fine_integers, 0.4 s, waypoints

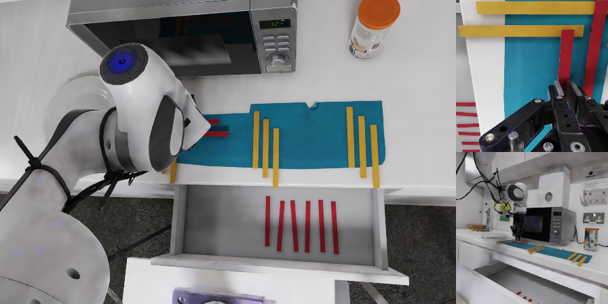R 484 27 34, -1 1 -100, 100 1 -1, 11. Camera 293 -198 714, 20 21 -96, 5 -98 -20
48435,2700,3400,-22060,-22192,-47,1135

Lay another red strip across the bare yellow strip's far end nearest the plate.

49686,2925,2561,-22093,-22273,26,0
